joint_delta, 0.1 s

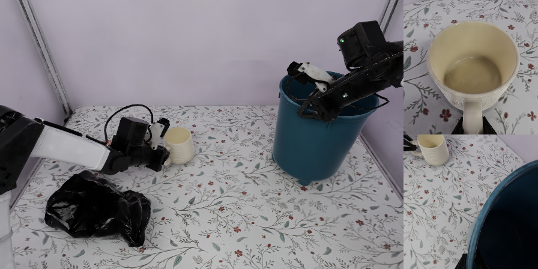R joints 17 91 95 -57 -17 -30, 370 -231 269, 46 44 -77, 76 -64 10, 10. L joints -30 112 60 15 0 0, 437 137 62, 68 -41 -60, -52 -85 0, 16. Camera -172 4 651, 77 2 -64, 1 -100 -1

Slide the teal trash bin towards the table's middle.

R561465503487535544490 L500500500500500500484
